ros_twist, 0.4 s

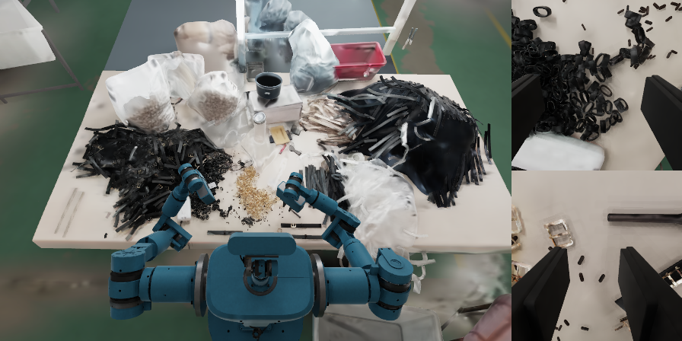R 438 -152 58, 0 1 -100, -68 -73 -1, 30. L 458 231 135, 10 -19 -98, -88 -48 0, 60. Camera -148 22 1396, 51 -1 -86, 1 -100 1

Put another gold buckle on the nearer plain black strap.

right_twist: {linear: {x: 0.068, y: 0.017, z: -0.041}, angular: {x: 0.00, y: -0.01, z: 0.63}}
right_gripper: {position: 0.029}
left_twist: {linear: {x: 0.000, y: 0.000, z: 0.000}, angular: {x: 0.00, y: 0.00, z: 0.00}}
left_gripper: {position: 0.060}
